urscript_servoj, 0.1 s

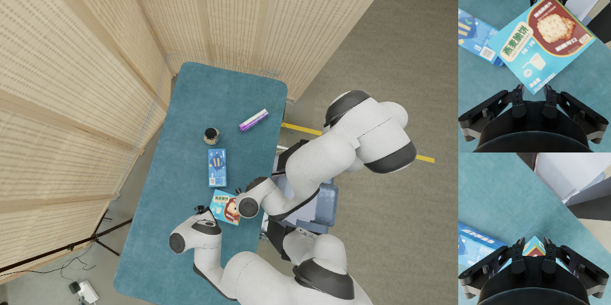R joints 22 10 22 -143 -9 151 145, 330 80 94, -1 -2 -100, -67 74 -1, 44. L joints 6 16 -9 -130 -14 135 101, 487 191 101, -18 -20 -96, -67 74 -3, 44. Camera 411 38 1092, 5 -18 -98, -98 -22 0
servoj([0.3825, 0.1778, 0.3875, -2.4911, -0.1628, 2.6273, 2.5283]) # right
rq_move(122) # right
servoj([0.1080, 0.2722, -0.1564, -2.2773, -0.2393, 2.3580, 1.7624]) # left
rq_move(123) # left

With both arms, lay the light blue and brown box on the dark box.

servoj([0.3063, 0.1004, 0.3839, -2.4531, -0.0659, 2.5462, 2.3202]) # right
rq_move(123) # right
servoj([0.0746, 0.2335, -0.1813, -2.2299, -0.2451, 2.2498, 1.6464]) # left
rq_move(124) # left
